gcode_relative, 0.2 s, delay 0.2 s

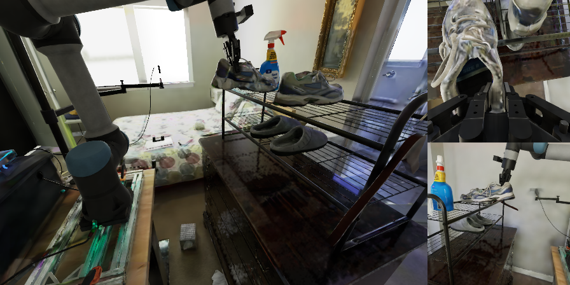R 504 65 442, 25 -10 -96, -8 -99 8, 17. Camera 265 -545 474, 22 87 -44, 97 -25 -3

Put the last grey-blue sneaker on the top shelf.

G91 G1 X48.3 Y3.9 Z-12.2 A0.3 B-2.7 C0.8 S0.0
